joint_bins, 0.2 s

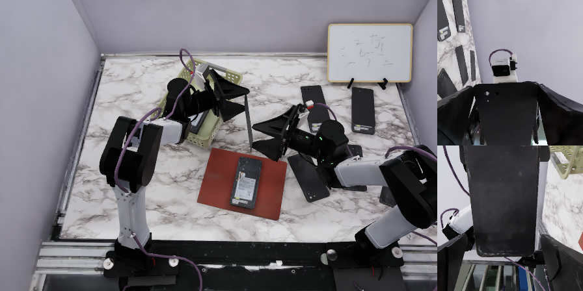R joints 26 91 28 64 -34 90, 286 -24 198, 49 87 0, 1 0 -100, 92. L joints -19 116 62 55 51 -90, 408 9 199, 35 -94 0, -1 0 100, 75. Camera -155 76 940, 49 0 -87, -3 -100 -2

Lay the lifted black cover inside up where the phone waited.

131 128 128 128 131 128 255 128 128 128 128 128 128 169
